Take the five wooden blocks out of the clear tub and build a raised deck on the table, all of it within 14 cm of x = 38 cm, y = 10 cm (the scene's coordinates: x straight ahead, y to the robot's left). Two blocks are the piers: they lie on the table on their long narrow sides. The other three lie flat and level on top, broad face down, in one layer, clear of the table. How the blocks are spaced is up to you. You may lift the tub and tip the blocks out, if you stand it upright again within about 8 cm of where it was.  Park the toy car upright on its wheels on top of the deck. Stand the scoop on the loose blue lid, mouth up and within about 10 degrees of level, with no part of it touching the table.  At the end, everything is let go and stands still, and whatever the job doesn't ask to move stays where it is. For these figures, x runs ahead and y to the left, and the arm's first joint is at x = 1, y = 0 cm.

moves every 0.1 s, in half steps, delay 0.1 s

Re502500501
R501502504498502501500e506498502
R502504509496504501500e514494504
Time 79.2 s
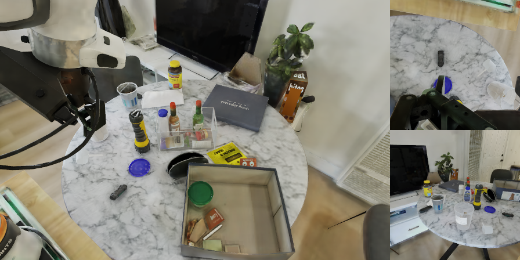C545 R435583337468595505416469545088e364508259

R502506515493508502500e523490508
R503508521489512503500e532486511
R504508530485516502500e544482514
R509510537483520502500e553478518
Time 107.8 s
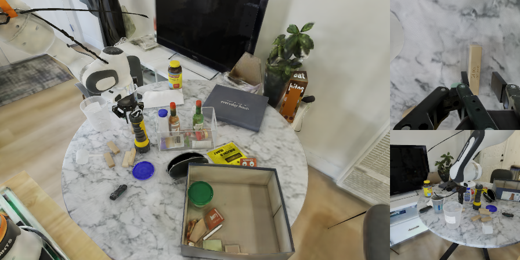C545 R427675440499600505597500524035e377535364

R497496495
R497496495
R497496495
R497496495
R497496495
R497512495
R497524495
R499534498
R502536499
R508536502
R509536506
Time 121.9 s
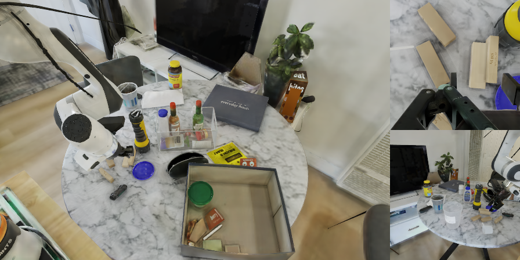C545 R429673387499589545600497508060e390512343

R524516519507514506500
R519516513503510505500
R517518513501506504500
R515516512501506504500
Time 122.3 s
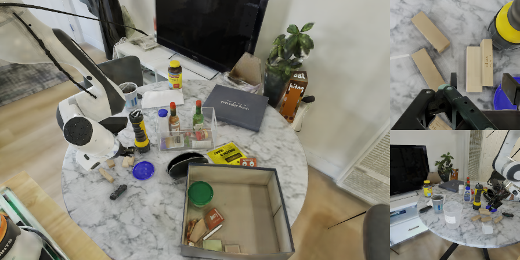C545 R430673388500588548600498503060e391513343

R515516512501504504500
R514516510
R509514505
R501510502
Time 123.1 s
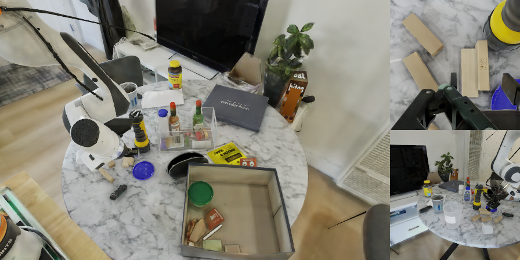C545 R433675390500588548600500500060e392515346

R498494499
R500494500
R500494500
R500494500
R498494499
R498494499
R499510504
R498522506
R500532508
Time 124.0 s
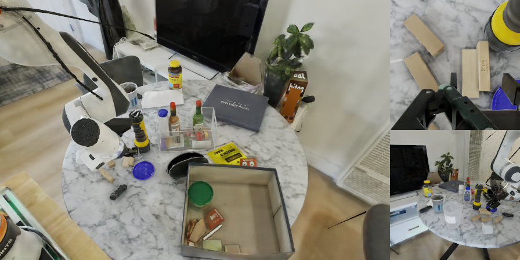C545 R432675390499587548600500501060e392515346

R502538509
R506542510
R506542508
R508542508
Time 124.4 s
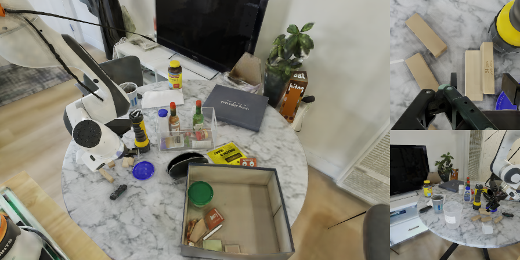C545 R431677391498587549600501502060e392517348

R508540508
R508540508
R508538508
R509532506
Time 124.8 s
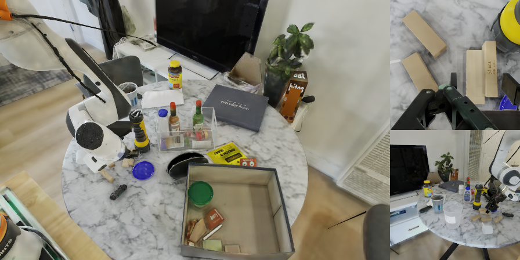C545 R431681391498588548600502502060e392519351

R509526505
R509522505
R507518504
R506516502
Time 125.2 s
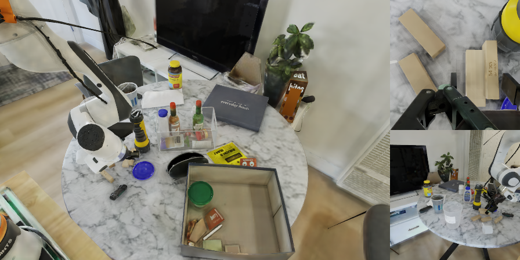C545 R432683392498588548600502501060e391521353

R504512501
R502506501
hold
hold
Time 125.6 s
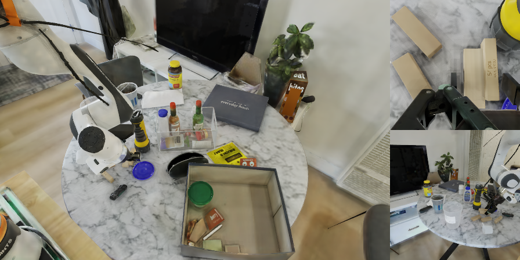C545 R433685392499588548600501500060e391523355

R498496499
R498496499
R498496499
R498496499
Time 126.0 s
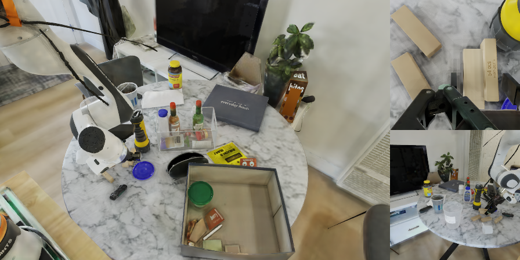C545 R433685392499588548600500501060e391523355

R498496499
R498496499
R498496499
R498496499500498500460
R498496499500500500460
R498496499500500500460
R498496499500500500460
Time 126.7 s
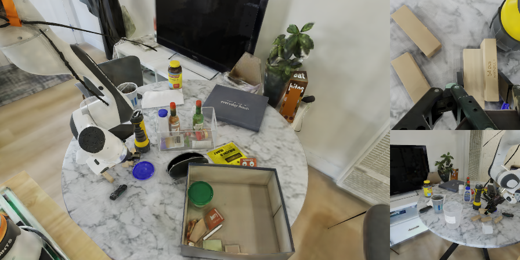C545 R433685392499588548600500501042e391523355

R498496499500500500462
R499496498500500500462
R499496498500500500462
R499496498
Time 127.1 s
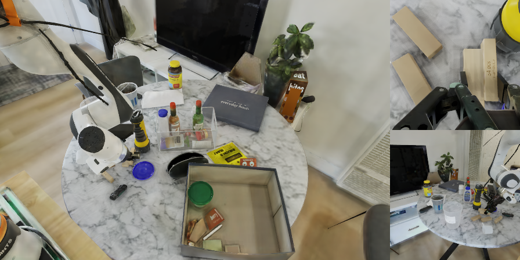C545 R432685393499587548600500501038e391523355

R501498496
R501498496
hold
R502470486
R500442475
R485428455498482499490
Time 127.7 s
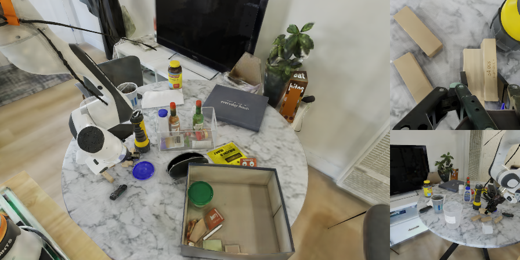C545 R432683392500587549600500500038e391522353

R469422438494466498490
R456436430494454498490
R448452430494448498490
R446470432494446498490
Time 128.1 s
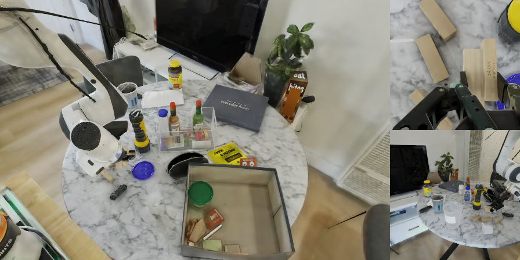C545 R429675384493588546599500516038e392513344

R447480434496444499490
R449488437496444499490
R450492439498444499490
R449496441501444502490
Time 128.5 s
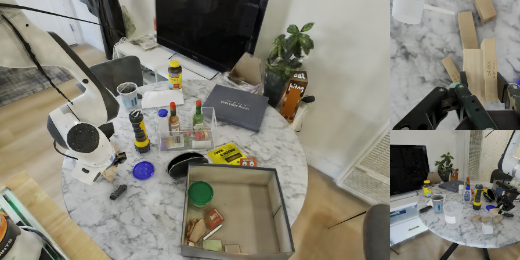C545 R421673373481590540591500542038e393509337

R449498443503444503490
R451502442505444505490
R453506444507446506490
R471504461505462505490
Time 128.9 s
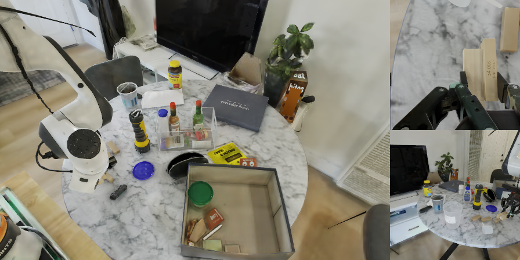C545 R412673364470589534575501566038e394507334

R481518472505470503490
R491528481503474503490
R498532485501480502490
R507540487499486502490
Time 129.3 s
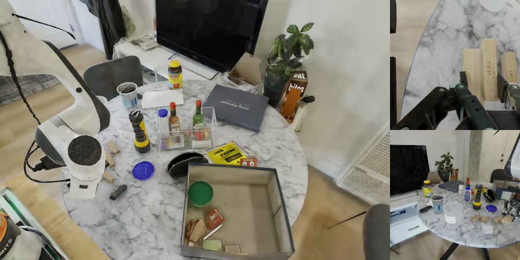C545 R407674359463587532564499577038e394508335

R514544493498492501490
R520544501
R521538506
R520538510
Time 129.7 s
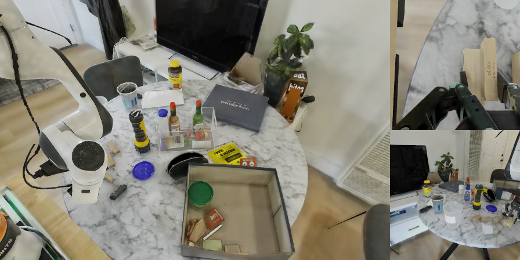C545 R406677357461587530560500580038e394511340

R518538511
R518538511
R518540509
R516538508
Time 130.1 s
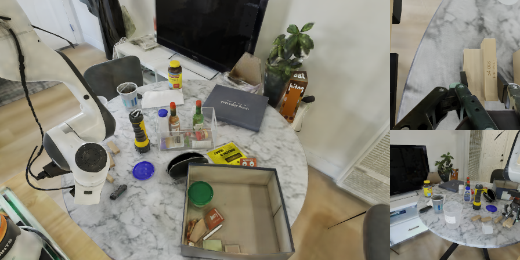C545 R406680358461587530560500580038e394513343

R517532507
R515528506
R514524508
R513520507
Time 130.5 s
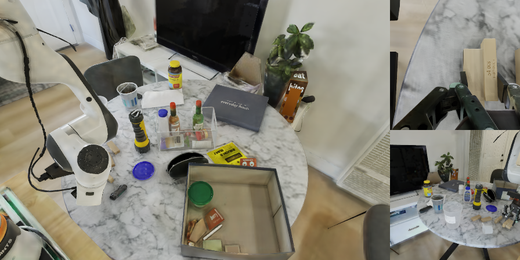C545 R407682357461587529560500580038e394515346

R513518507
R511518507
R509514505
R504508501
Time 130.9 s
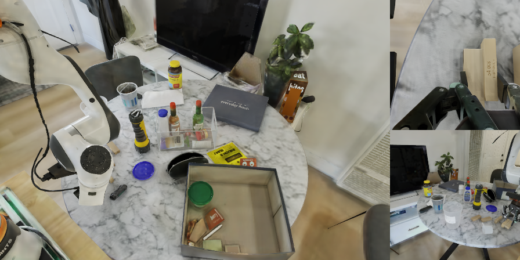C545 R408683358461587529560500580038e394517348

hold
hold
R498496501
R498496501
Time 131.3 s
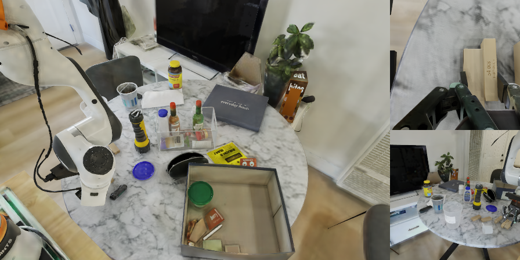C545 R409685358461587529560501580038e395518350

R498496501
R498496501
R498496501
R498496501
R498496501
R498496501
R498496499500500500520
R498496499500500500520
R498496499500500500520
R498496499500500500512
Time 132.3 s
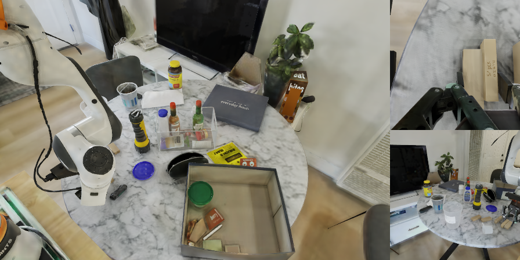C545 R409684359461587529560500580051e395518349

R499498498
R499498496
R499500496
R499500496
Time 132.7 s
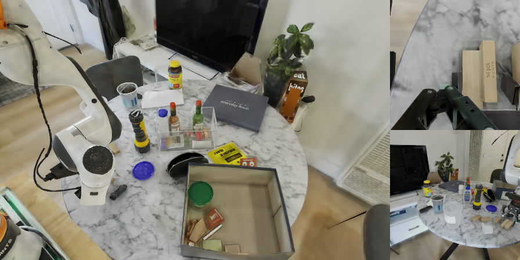C545 R409684359461587529560500580058e395518349

hold
hold
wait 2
R502474499501496496500
R501450498502490494500
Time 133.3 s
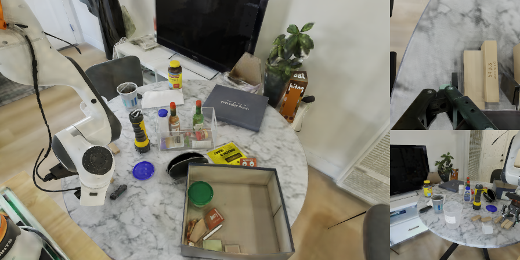C545 R408684359461587529560500580058e395517348

R501444496501476488500
R499446498503464482500
R496458499503456480500
R497470495504450478500
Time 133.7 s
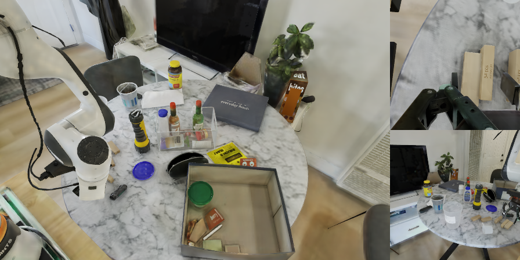C545 R408678359463589526551496586058e393512342

R500480492504448478500
R503488490502446478500
R505492491501444480500
R505494491499444479500
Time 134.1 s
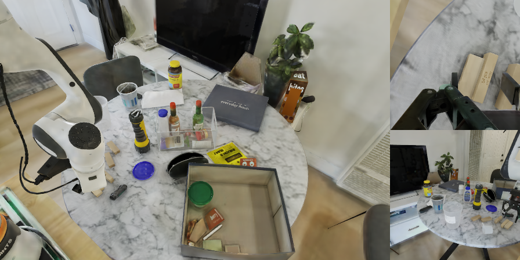C545 R407675358467592519527490596058e390508337

R504496493499444479500
R504498493499444481500
R502498494499442481500
R503498495498442483500
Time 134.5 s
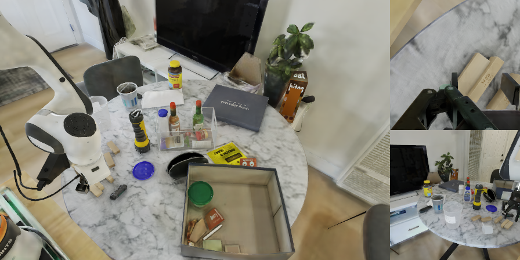C545 R407675358471595511499488599058e388507335

R503500495498442483500
R503500495498442485500
R503502495496442484500
R503502495496442484500
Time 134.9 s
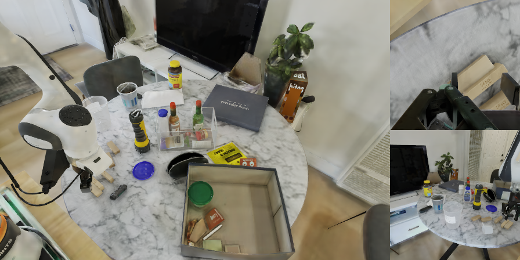C545 R407675357476597504471489595058e385507335

R503504495495442486500
R503506495493440486500
R505508495493440488500
R506510493493440488500
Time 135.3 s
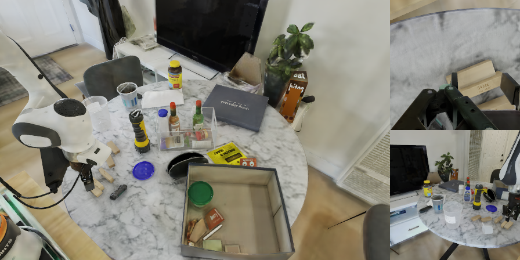C545 R406675357482598496445493583058e383507335

R508512494492446490500
R508514492490450489500
R512514493492466492500
R514512493494478492500
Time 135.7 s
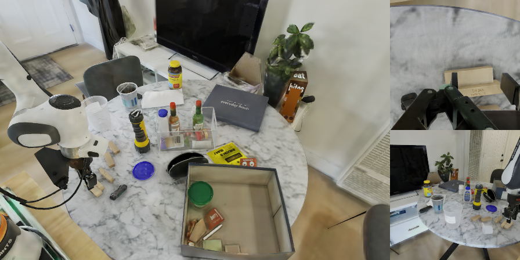C545 R405675357486599491426496567058e381507335

R516510494496488493500
R518510494495492495500
R516508496495492495500
R516508496495494495500
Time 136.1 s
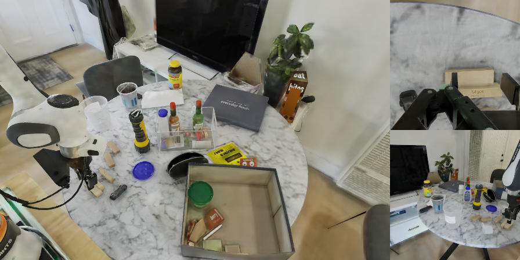C545 R405675356488599489423498563058e380508336

R515508498497496495500
R511506499
R505504503
R502502507
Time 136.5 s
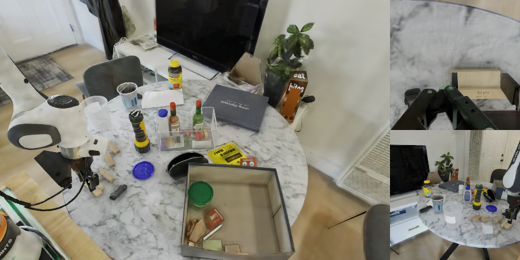C545 R407676355490599487421500562058e379509337

R500502508
R498500506
hold
hold
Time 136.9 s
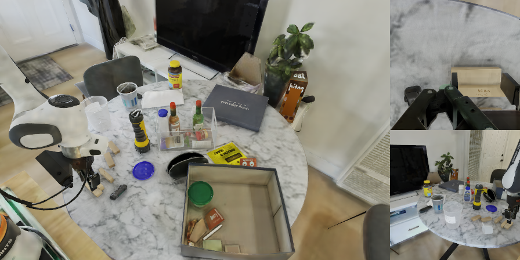C545 R407676356491599487421501561058e379509338

hold
hold
R498500499499502502530
R498500499499502502530
R498500499499502502527
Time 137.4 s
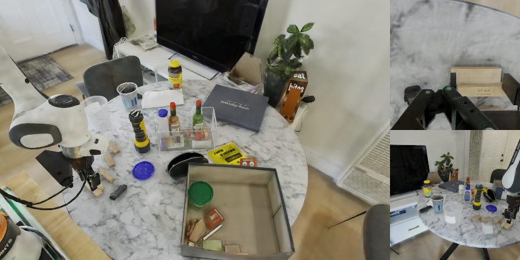C545 R407676356491599487421501561066e379509338

R498500499499502502518
R498500499499502502508
hold
hold
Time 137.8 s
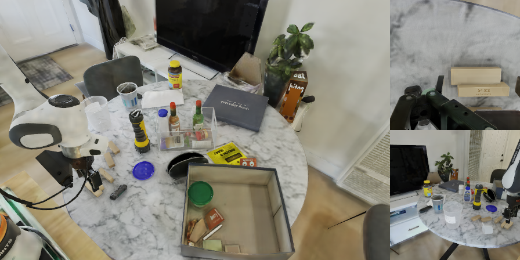C545 R407676356491599487421501562088e379509338

hold
hold
hold
hold
hold
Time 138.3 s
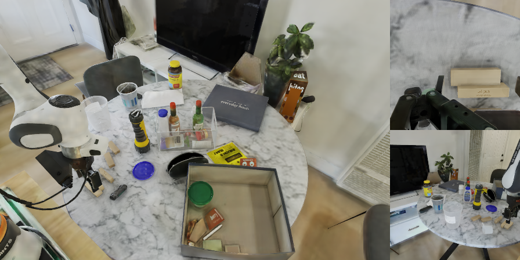C545 R407677356490599487422500562088e379509338

R499514502500496500500
R499528502
R500536500500494500500
R504538499501494498500
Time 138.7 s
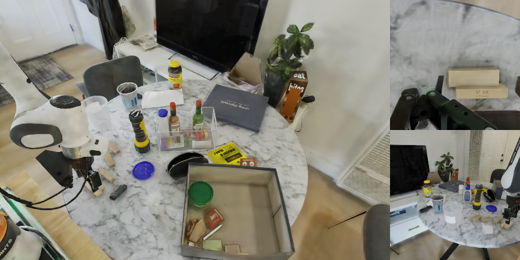C545 R406678356489599487421499562088e379510339

R507536498501494498500
R507534498501494496500
R507530498
R507528498
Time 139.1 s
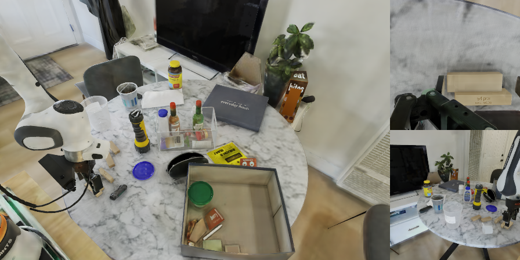C545 R406682356489599487421499561088e379514345

R507526498
R509524496
R509518496502496494500
R509512496500496494500
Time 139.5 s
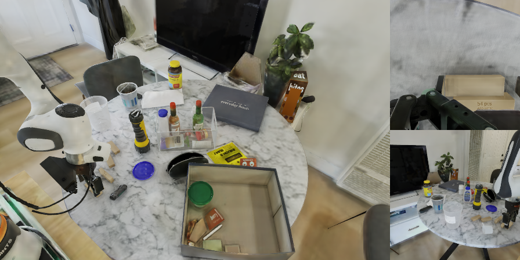C545 R405685356488598487421499561088e379516348

R509508496502498494500
R509506496
R507504496
R509504496502496494500
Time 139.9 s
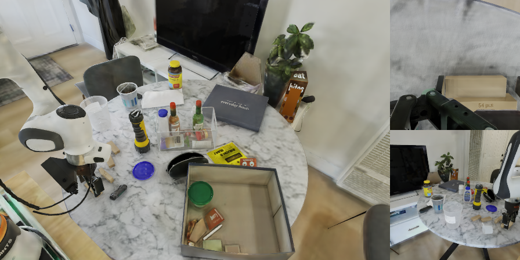C545 R405686356488598487421499561088e378518349

R509502496500496494500
R507502498
R504500499
hold
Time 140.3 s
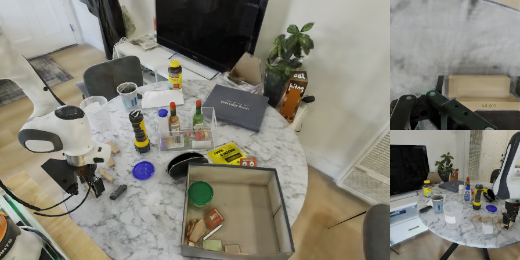C545 R406686356491599487420500560088e378518350

hold
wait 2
R498502499
R498504499500502500500
R498504499
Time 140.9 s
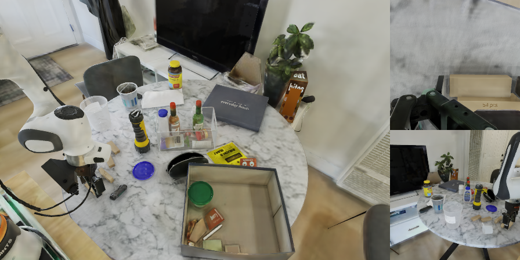C545 R407686356491599487420501560088e378518350

R498504499
hold
hold
hold
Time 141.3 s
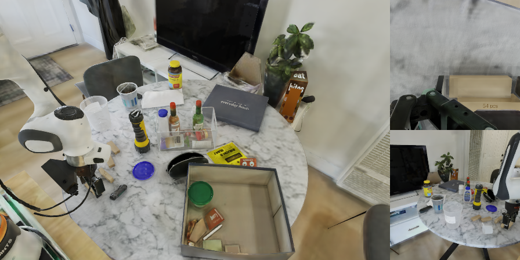C545 R407687356491599487420501560088e378519350

hold
hold
hold
R500500500499500502460
R500500500499500502460
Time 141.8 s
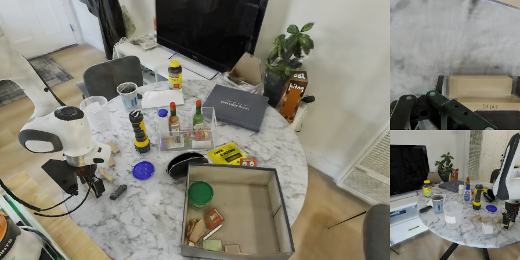C545 R407687356491599487420501560087e378519351

R500500500499500502460
R500500500499500502460
R498500499499500502460
R498500499499500502460
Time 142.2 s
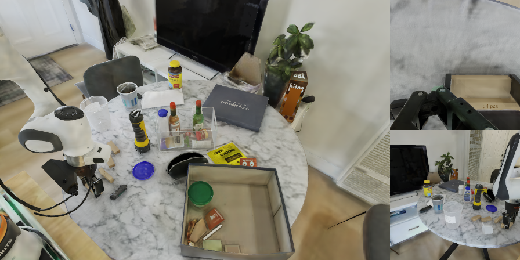C545 R407687356491599487420501560073e378519351

R498500499499500502460
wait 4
R497472497
R495442495
R497416505506512502490
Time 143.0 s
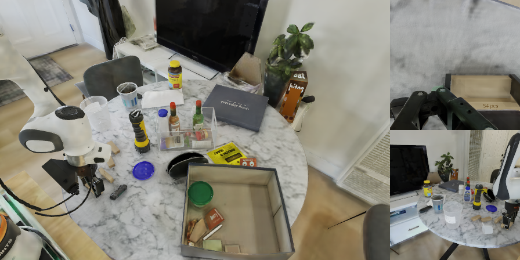C545 R407686356491599486419501559073e378518349

R492396516514524502490
R487412534524536504490
R489434543529544508490
R492458531520570503490
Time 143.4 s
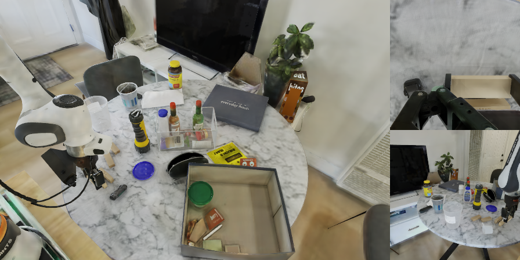C545 R409677360491599491426499567072e380510340

R500474516506592500490
R501486504494608498490
R498490499490618499490
R497490497490622499490
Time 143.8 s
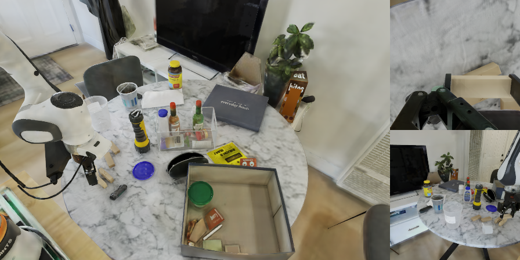C545 R409674363488599499461496592072e382507335

R494490498490622499490
R490492497489624501490
R488492497487624501490
R494496513499602504490
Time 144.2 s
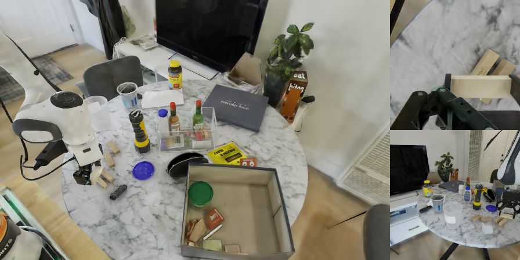C545 R410673363489599500521503598072e382507335

R501498527507576504490
R505500528511548505490
R505512526509530505490
R506522518506520502490
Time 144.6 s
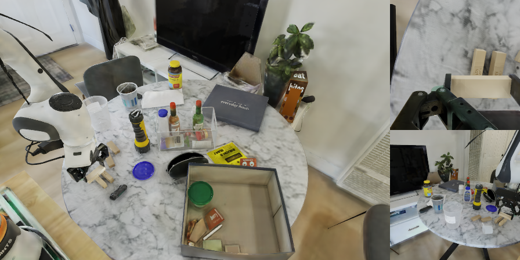C545 R409673366487599506554502584072e381507336

R507530514504512501490e480528544
R506530510502508499490
R505530505
R505526503
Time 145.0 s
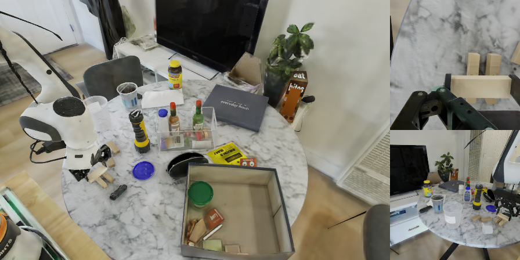C545 R410676367486599509560501580072e380510339

R501526502
R499524504
R499520504
R499514502
